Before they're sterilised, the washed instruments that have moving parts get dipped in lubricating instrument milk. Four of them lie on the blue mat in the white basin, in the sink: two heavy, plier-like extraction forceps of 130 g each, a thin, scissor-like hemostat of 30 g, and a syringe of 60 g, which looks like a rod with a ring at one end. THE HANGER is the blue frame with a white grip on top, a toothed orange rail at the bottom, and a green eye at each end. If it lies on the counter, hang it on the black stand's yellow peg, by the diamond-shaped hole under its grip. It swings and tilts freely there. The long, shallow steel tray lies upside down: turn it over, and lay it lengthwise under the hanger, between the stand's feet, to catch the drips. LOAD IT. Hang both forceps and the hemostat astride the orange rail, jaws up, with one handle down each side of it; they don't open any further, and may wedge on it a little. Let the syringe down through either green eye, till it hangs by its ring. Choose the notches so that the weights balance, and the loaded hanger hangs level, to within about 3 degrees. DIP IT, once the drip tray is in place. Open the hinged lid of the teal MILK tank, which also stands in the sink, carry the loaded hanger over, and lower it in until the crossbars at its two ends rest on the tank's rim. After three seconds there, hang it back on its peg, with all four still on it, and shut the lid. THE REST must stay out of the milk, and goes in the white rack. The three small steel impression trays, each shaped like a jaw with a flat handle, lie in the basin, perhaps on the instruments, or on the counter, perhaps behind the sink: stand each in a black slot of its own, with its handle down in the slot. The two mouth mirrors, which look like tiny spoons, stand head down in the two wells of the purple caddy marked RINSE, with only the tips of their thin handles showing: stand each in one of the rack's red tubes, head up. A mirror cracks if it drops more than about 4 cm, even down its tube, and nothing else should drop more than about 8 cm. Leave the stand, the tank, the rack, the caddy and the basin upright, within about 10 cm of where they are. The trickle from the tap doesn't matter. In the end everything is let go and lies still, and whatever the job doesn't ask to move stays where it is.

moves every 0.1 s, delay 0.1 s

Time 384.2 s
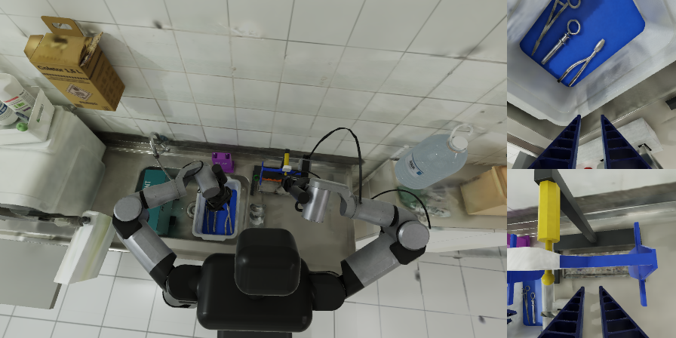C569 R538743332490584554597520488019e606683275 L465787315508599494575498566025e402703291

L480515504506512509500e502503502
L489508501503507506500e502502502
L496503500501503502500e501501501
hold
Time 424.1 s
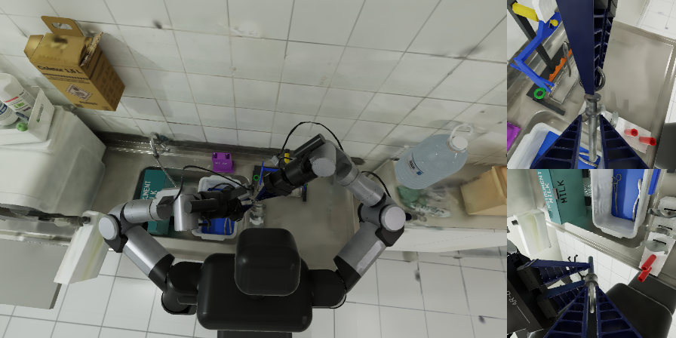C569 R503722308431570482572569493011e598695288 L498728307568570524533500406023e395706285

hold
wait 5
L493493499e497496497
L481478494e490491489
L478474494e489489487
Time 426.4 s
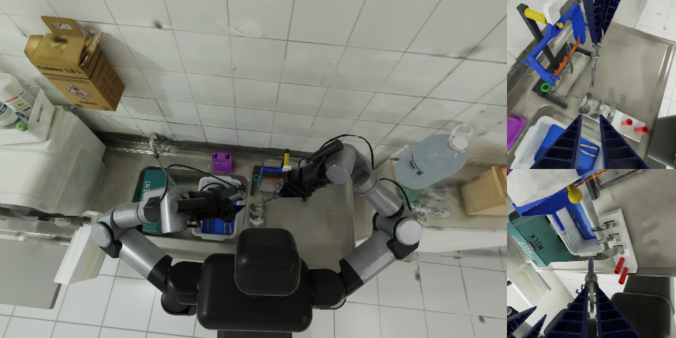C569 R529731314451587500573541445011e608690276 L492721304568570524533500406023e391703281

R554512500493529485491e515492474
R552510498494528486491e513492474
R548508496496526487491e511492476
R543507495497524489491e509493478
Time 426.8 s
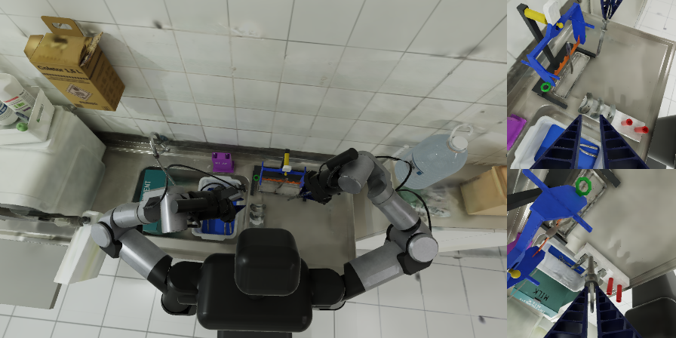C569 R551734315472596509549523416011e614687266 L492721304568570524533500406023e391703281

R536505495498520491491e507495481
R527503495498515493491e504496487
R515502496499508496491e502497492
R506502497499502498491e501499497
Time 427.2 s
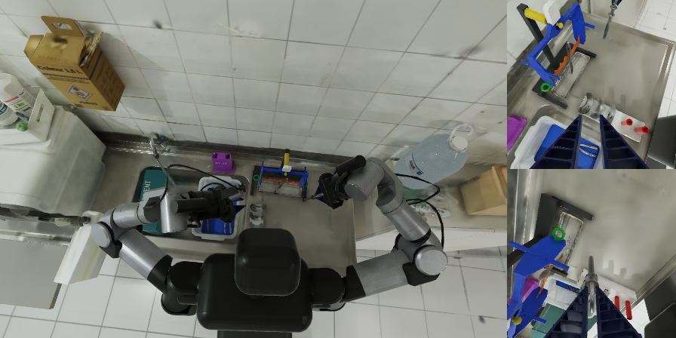C569 R562735313483598513530517406011e616685260 L492721304568570524533500406023e391703281

R502502498
hold
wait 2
R500501504500504500491e499500502
R499502518500513501491e496499509
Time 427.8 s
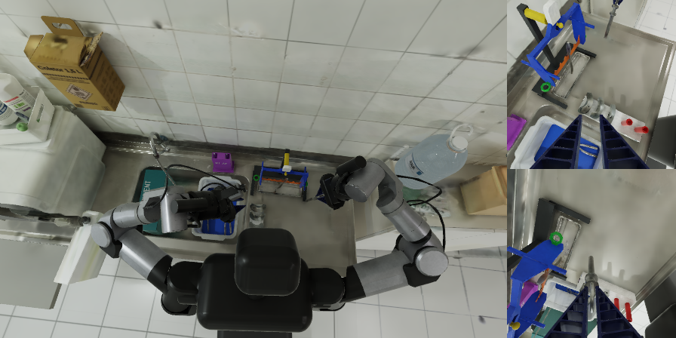C569 R562736313485598512528516405011e615685261 L492721304568570524533500406023e391703281

R497504533499522501491e491498518
R498505539499527500491e488497523
R499505536501525499491e488496519
R500503525501517500491e492496512
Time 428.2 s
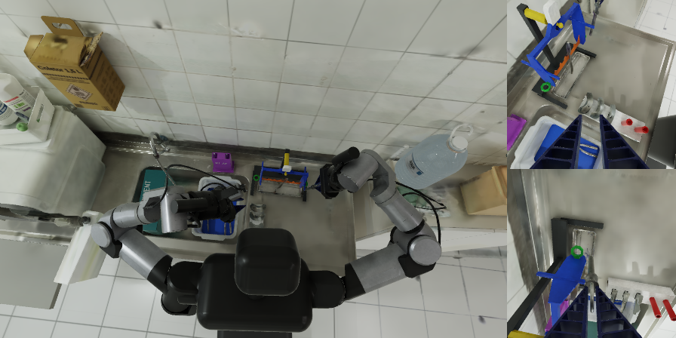C569 R562738328490598517493516402011e612684266 L492721304568570524533500406023e391703281

R499501510500506500491e496498505
R500499503
hold
hold
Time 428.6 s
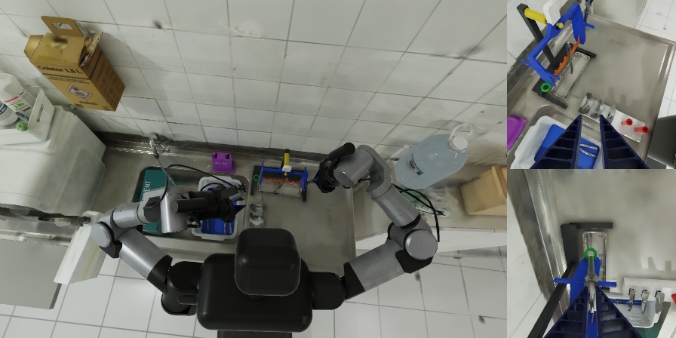C569 R561738331491598518488516402011e611684269 L492721304568570524533500406023e391703281

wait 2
R500504501
R499507502
R498510502
R498510501
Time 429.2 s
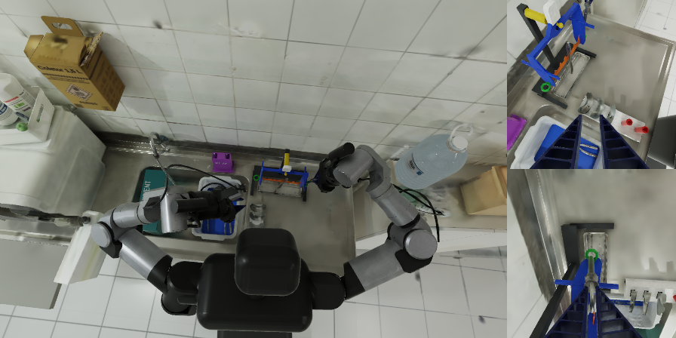C569 R561740331491598518488517402011e611684269 L492721304568570524533500406023e391703281

R499510501
R499508501
R498507500
R498507500
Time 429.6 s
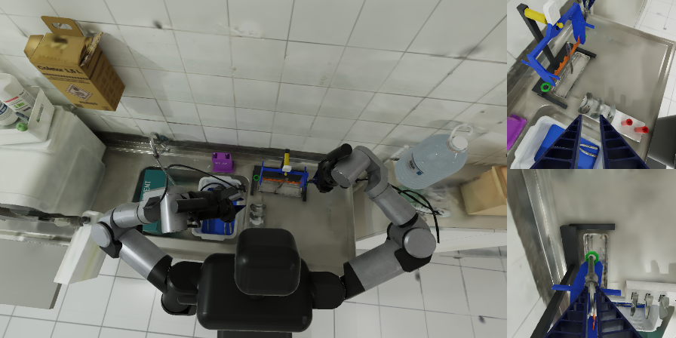C569 R561742332491598518487517402011e611685269 L492721304568570524533500406023e391703281

R499507500
R499507500
R499505500
R499503500
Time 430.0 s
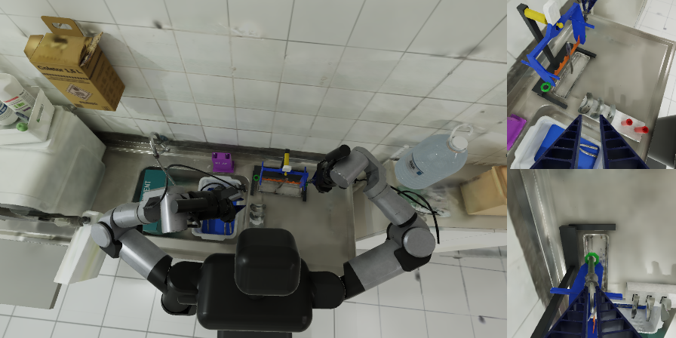C569 R561744332491598518488516402011e611685270 L492721304568570524533500406023e391703281

hold
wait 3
R500507501499500502491 L500500500500500500493
R499512503497500503491 L500500500500500500493
R500515504496500503491
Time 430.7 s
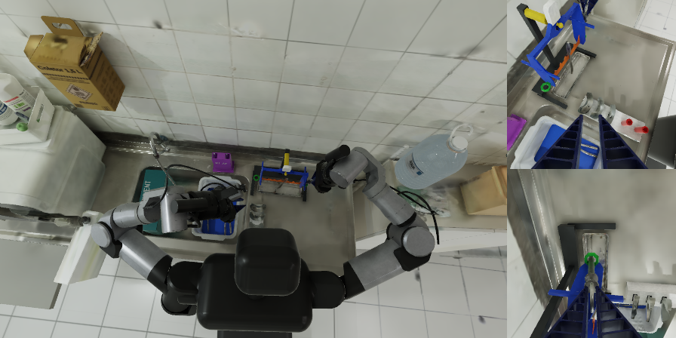C569 R561747333489598516487514402011e611686270 L492721304568570524533500406017e391703281

R500509503498500502491
R500509502498500502491
R498512503497499503491
R499514503496499503491
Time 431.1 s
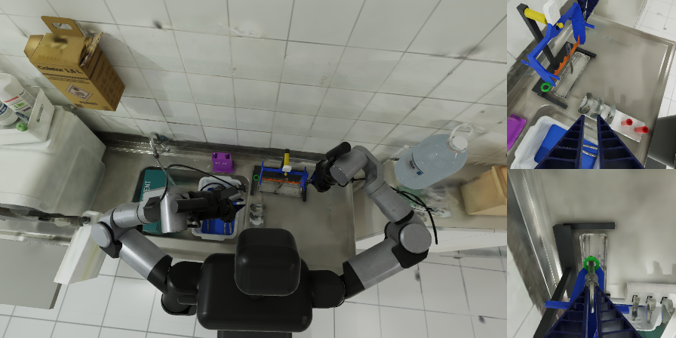C569 R560752334485598512488510401011e610688272 L492721304568570524533500406017e391703281

R500508502
R499507501499501502491
R498509501498500502491
R499510501498500502491
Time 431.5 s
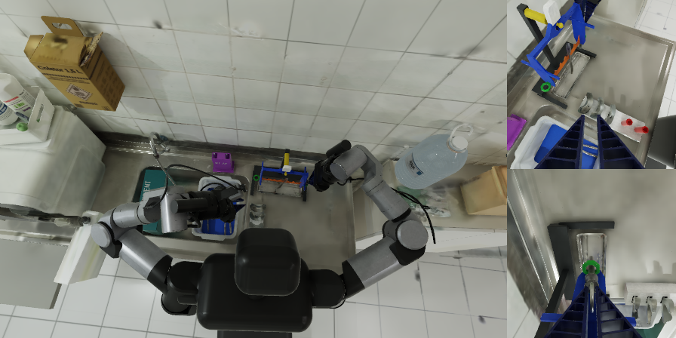C569 R560755335483598509488507401011e610690273 L492721304568570524533500406017e391703281

R499509501498500502491
R499508501
R498507501498500501491
R498506501
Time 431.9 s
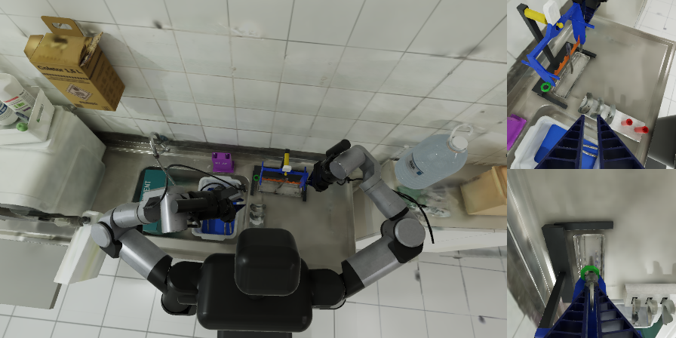C569 R559759335481598507488505401011e610692275 L492721304568570524533500406017e391703281

R499506501499500501491
R500506501499500502491
R500505500
R499504500
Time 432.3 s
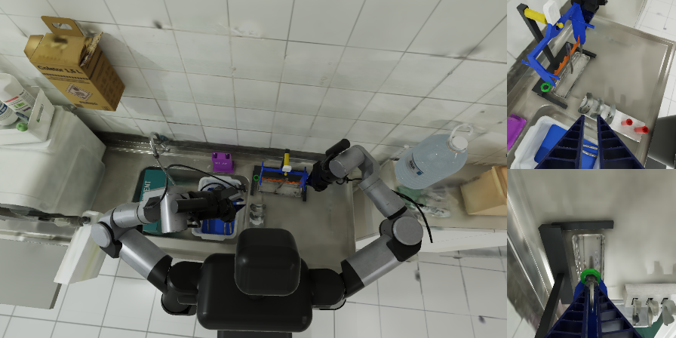C569 R559761335479598506488503401011e609693275 L492721304568570524533500406017e391703281

R499503500499499501491
R499504500
R500504501
R500503500499500500491
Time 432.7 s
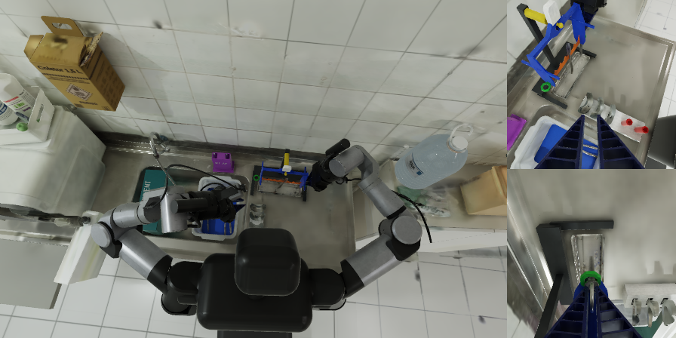C569 R558762335478598505488502401011e609694276 L492721304568570524533500406017e391703281

R500503501
R500503500499500501491
R500504500
R499503500
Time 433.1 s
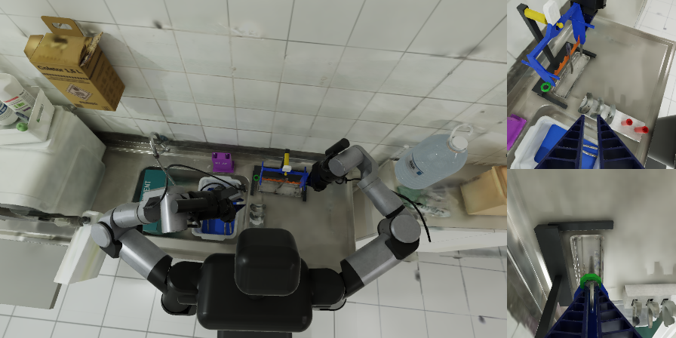C569 R558764336478597503488501401011e609695277 L492721304568570524533500406017e391703281

R499503500499500501491
R499503501
R500504501
R500503500
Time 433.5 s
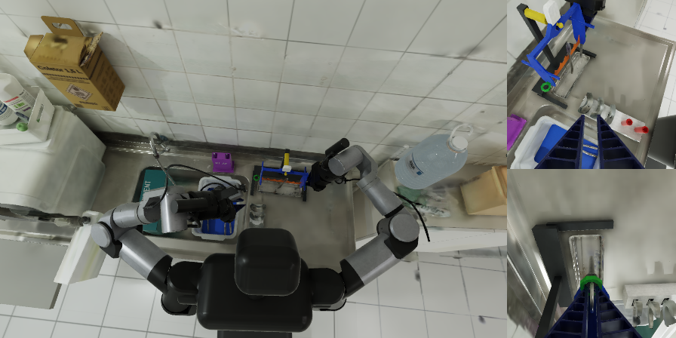C569 R558765336477597503488500401011e609695277 L492721304568570524533500406017e391703281

hold
hold
hold
hold
R500501500499500500515
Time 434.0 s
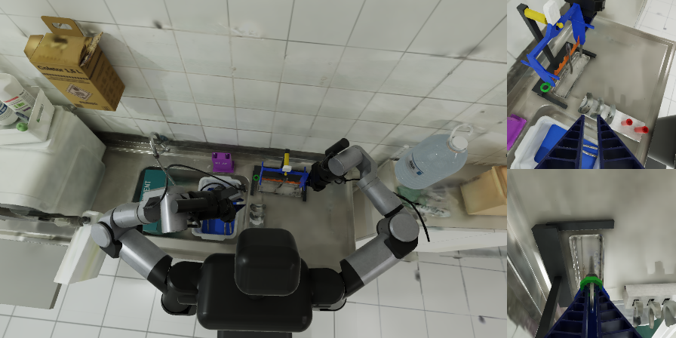C569 R557765336477597503488500401011e609695277 L492721304568570524533500406017e391703281

R500501499499500500515
R501500499499500500511
hold
hold
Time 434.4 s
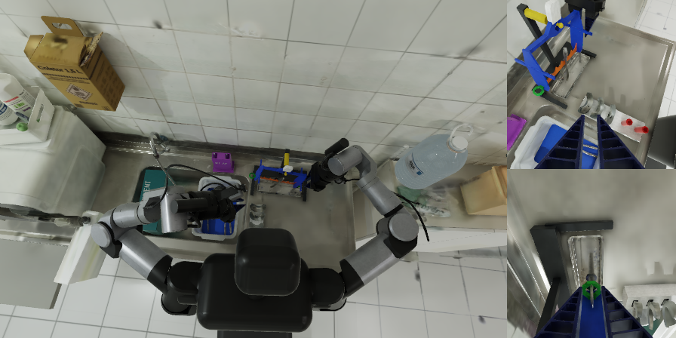C569 R558765336477597502488499401024e608695277 L492721304568570524533500406017e391703281

hold
R510481499
R520464498
R517452496
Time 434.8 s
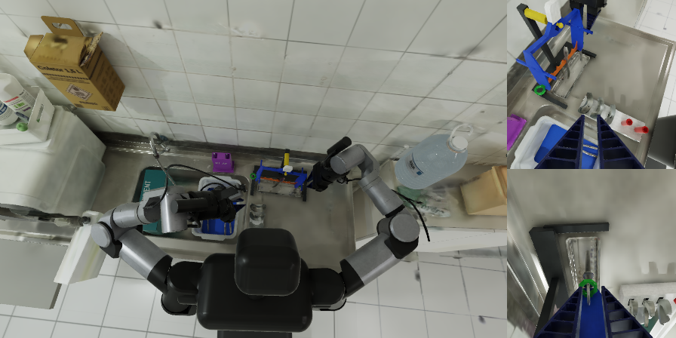C569 R562759335477597501489498401024e609693276 L492721304568570524533500406017e391703281

R508452489
R499452484
R493454481
R491454480
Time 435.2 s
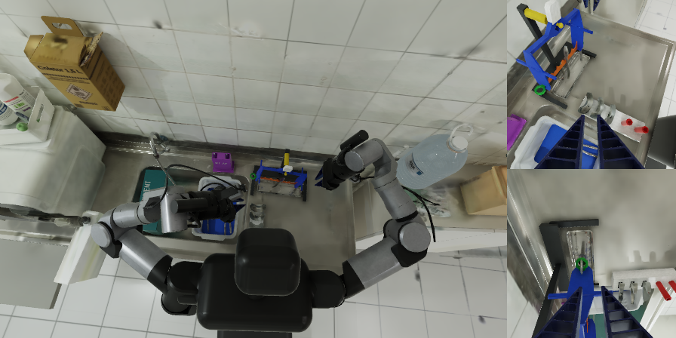C569 R563740328477597501488498401024e610687271 L492721304568570524533500406017e391703281

R492454479
R495472488
R499491498
hold
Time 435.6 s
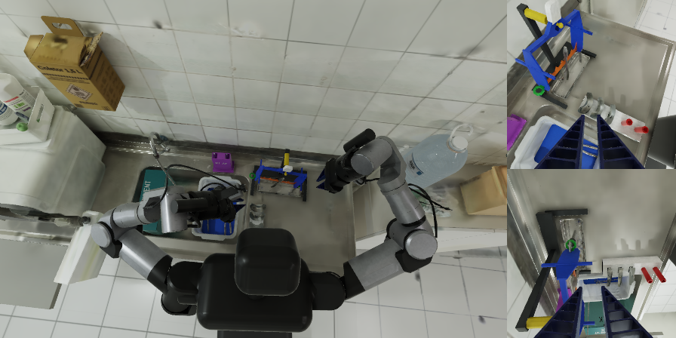C569 R561728323476597502488499401024e610683269 L492721304568570524533500406017e391703281

hold
hold
hold
hold
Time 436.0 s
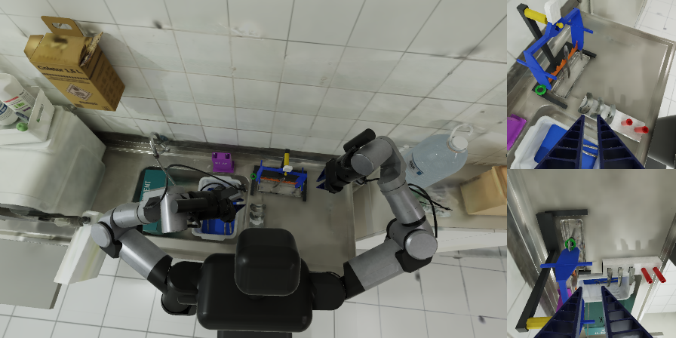C569 R561728323477597502488499401024e610683269 L492721304568570524533500406017e391703281

hold
hold
hold
hold
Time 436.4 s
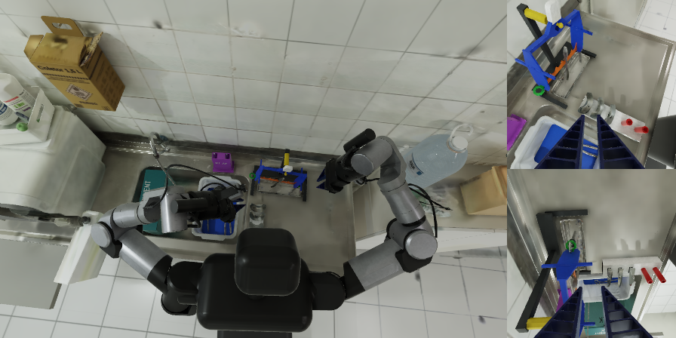C569 R561728323477597501488499401024e610683269 L492721304568570524533500406017e391703281

hold
hold
hold
hold
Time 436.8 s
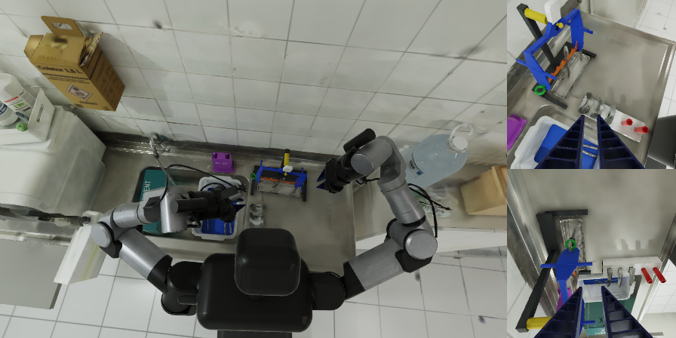C569 R561728323477597502488499401024e610683269 L492721304568570524533500406017e391703281

hold
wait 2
L499508507496495500500e500501500
L494528524486484500500e498506499
L485554541477472500500e496512496
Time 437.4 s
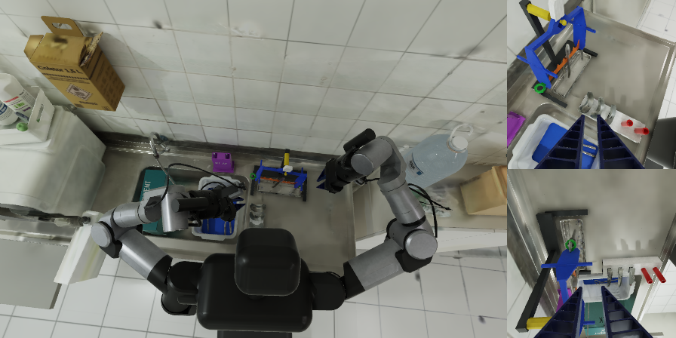C569 R561728323477597502488499401024e610683269 L491725309565571525543492410017e391705280

L475573544473466501500e494516493
L470576534475469503500e494515493
L476555519483479503500e496510495
L489524506493491502500e498504498
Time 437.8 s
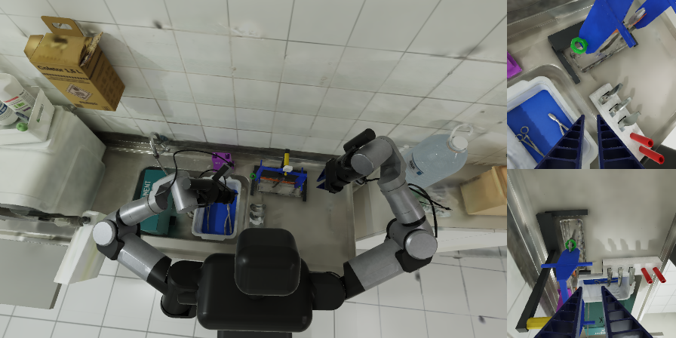C569 R561728323477597502488499401024e610683269 L480752323553581525575469442017e389709278

L498505501
hold
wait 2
L499508503498498500500e501504501
L496530509492491501500e504513504
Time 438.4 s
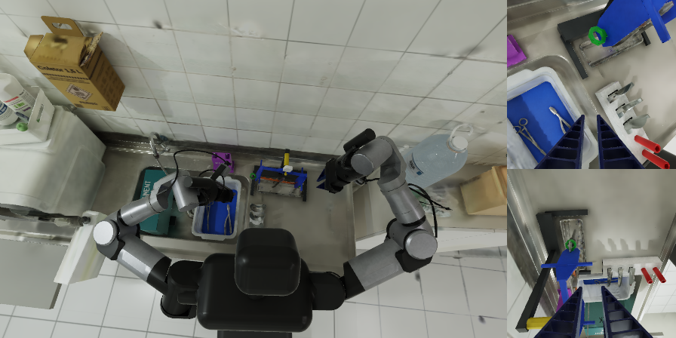C569 R561728323477597502488499401024e610683269 L480755323552582525577468445017e390712279

L492561514485481502500e508524508
L487588510481476505500e512533508
L481606499479474508500e514539507
L478611486480475511500e516540504
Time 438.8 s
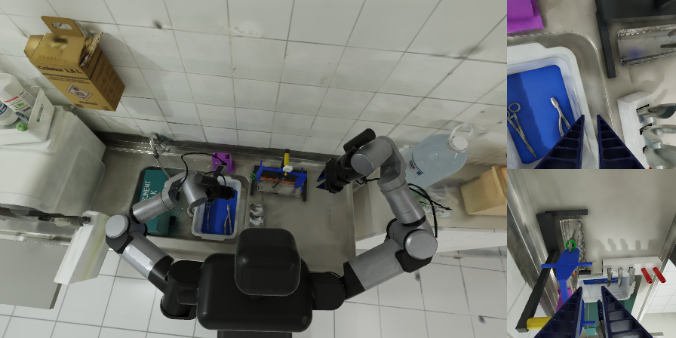C569 R561728323477597502488499401024e610683269 L475787328539590519592465481017e394722281

L477603476483479513500e516537502
L480582473487486512500e514529500
L486551480493492508500e508518499
L494520492497497503500e502507498
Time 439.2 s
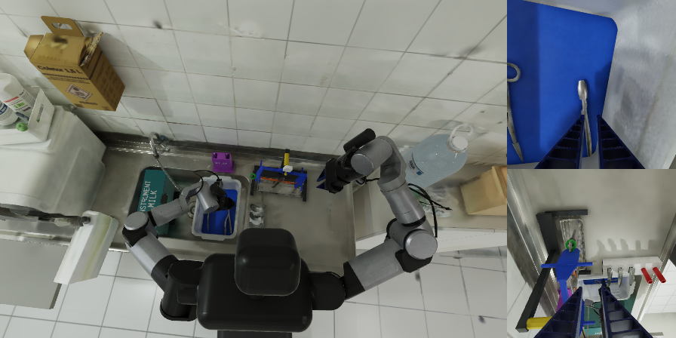C569 R561728323477597502488499401024e610683269 L467820319520598509597479508017e399734282

L499504498
hold
hold
hold
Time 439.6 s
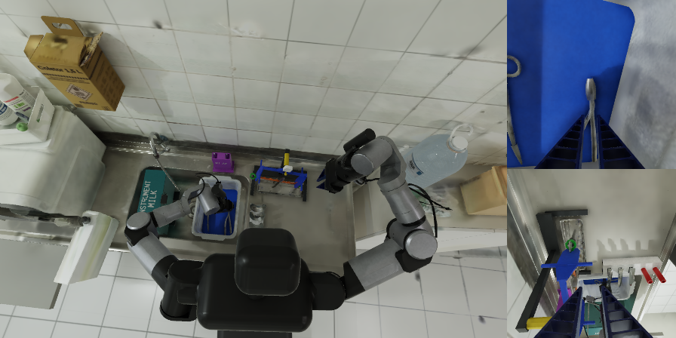C569 R561728323477597502488499401024e610683269 L466821319520598508597479508017e399735282

L500501500
L501503500
L501503500
L501503500
L500504500
L501504500
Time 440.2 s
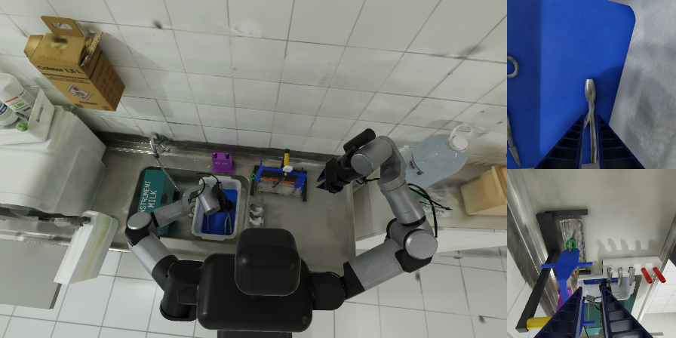C569 R561728323477597502488499401024e610683269 L467822318520598508597479509017e400736282

L500504500
L500504501
L500504501
L501503500
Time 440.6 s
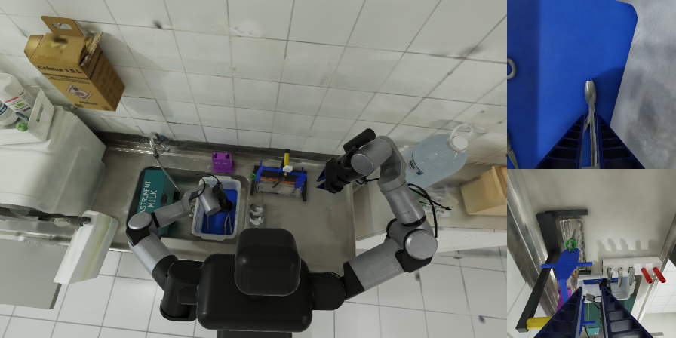C569 R561728323477597502488499401024e610683269 L467824319520598508597479509017e400736282

L501504500
L501503500
L500503500
L500504500
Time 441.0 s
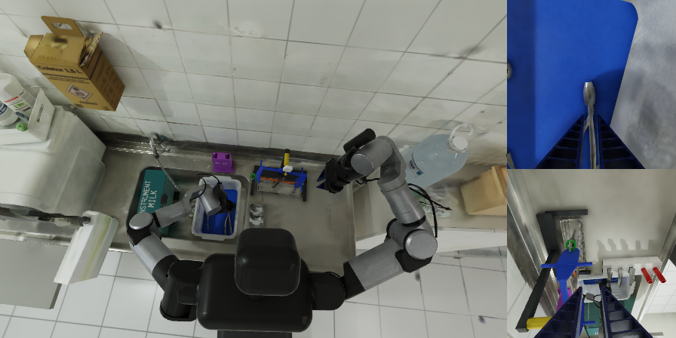C569 R561728323477597502488499401024e610683269 L467825319520598508597479509017e401737282

L500504500
L500504500
L500504501
L500503500
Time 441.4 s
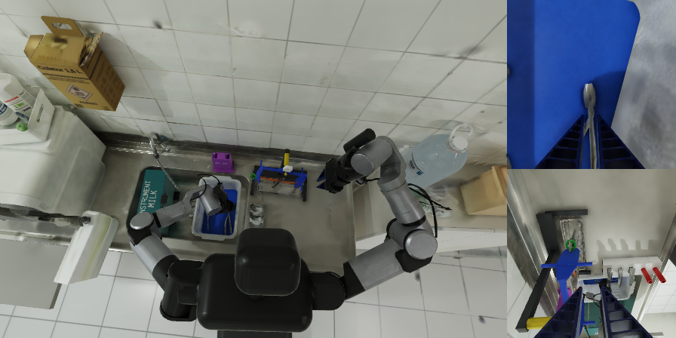C569 R561728323477597502488499401024e610683269 L468826319520598508597479509017e401738282

L500500500
hold
L500499500
L500498499
L500499500
L500501500
L500502500
